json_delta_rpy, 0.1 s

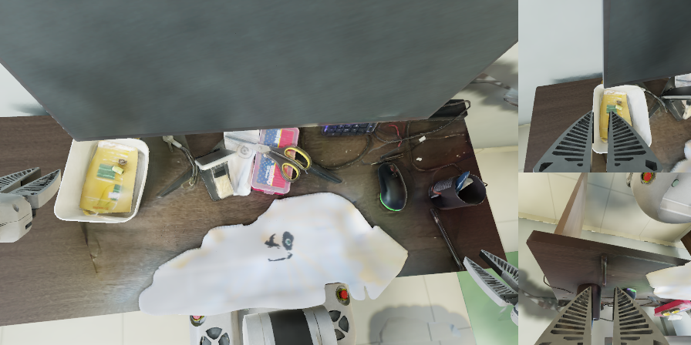R 364 -404 70, 74 18 -65, -24 97 0, 35. L 588 438 205, 57 -12 -81, -19 -98 1, 25. Camera 398 158 772, 28 -14 -95, -11 -99 11

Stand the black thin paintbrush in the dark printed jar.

{"right": {"position": {"x": -1.2, "y": 0.2, "z": -1.9}, "rotation": {"roll": -0.2, "pitch": 0.2, "yaw": -0.1}, "grip": 0.30}, "left": {"grip": 0.22}}
